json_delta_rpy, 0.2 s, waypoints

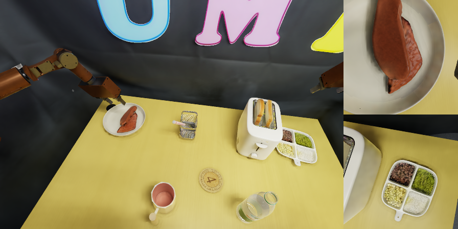R 726 -545 306, 42 0 -91, -1 -100 0, 84. L 842 259 141, 12 -38 -92, -38 -87 31, 78. Base. Head 0 50. Camera 295 -1 686, 65 0 -76, -1 -100 -1

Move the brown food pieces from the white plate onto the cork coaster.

{"right": {"rotation": {"roll": -0.1, "pitch": 0.0, "yaw": 0.4}}, "left": {"position": {"x": 5.2, "y": 6.3, "z": -2.1}, "rotation": {"roll": -1.7, "pitch": 0.1, "yaw": 1.4}}, "head": {"pan": 0.0, "tilt": -0.1}}
